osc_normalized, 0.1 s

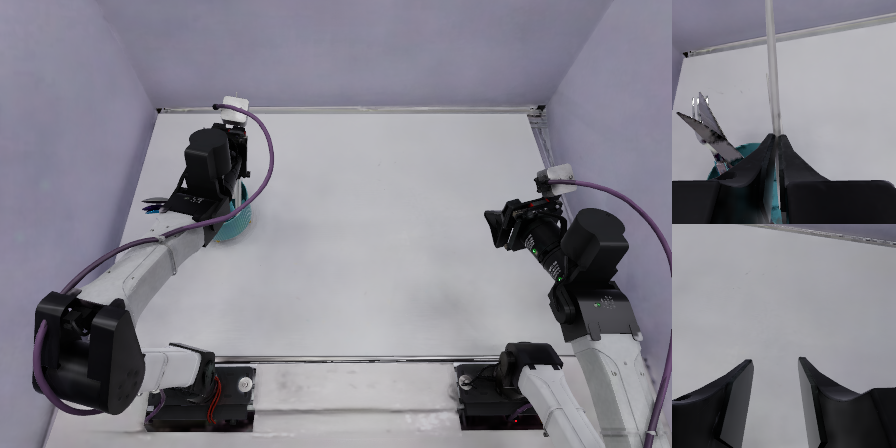R 265 -264 244, 93 26 -26, 27 -96 -1, 36. L 427 245 235, 96 1 -28, -4 -99 -16, 5. Camera -110 43 857, 50 -1 -87, -1 -100 0

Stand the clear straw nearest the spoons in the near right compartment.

[0.000, 0.000, 0.000, 0.000, 0.000, 0.000, 0.20, -0.007, 0.009, -0.067, -0.001, -0.008, 0.003, 1.00]
